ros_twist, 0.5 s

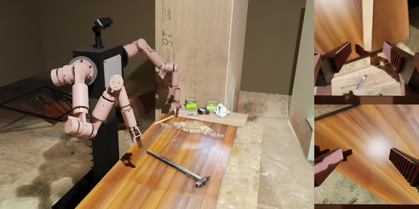R 386 -438 186, 29 1 -96, 64 -74 19, 81. L 338 304 70, -4 1 -100, -93 37 4, 60. Camera 930 -1680 888, -32 88 -34, 94 34 0

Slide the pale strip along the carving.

right_twist: {linear: {x: 0.000, y: 0.000, z: 0.000}, angular: {x: 0.00, y: 0.00, z: 0.00}}
right_gripper: {position: 0.081}
left_twist: {linear: {x: 0.001, y: 0.002, z: -0.008}, angular: {x: 0.00, y: 0.00, z: 0.00}}
left_gripper: {position: 0.060}
